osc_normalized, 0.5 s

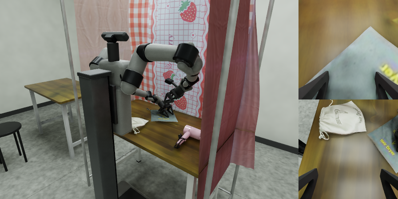R 282 -159 248, -7 69 -72, 100 10 0, 90. L 518 -28 19, -2 -77 -63, -100 4 -2, 63. Camera -639 -755 651, 73 60 -34, 64 -77 0

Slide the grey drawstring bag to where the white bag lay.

[0.000, 0.000, 0.000, 0.000, 0.000, 0.000, -0.99, -0.027, -0.069, 0.001, 0.003, -0.002, -0.017, -0.39]
